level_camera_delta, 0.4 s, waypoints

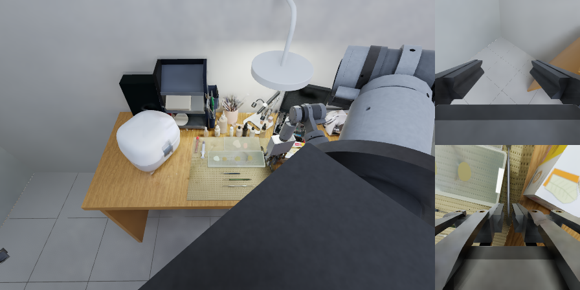R 256 831 549, -2 99 10, 97 -1 22, 14. L -777 790 125, -47 68 56, 75 -2 66, 74. Base. Head -40 52. Camera 873, 0 79 62, 100 0 0

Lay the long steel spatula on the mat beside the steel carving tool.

R500511498499502500502 L500500500 B500500500 E501500
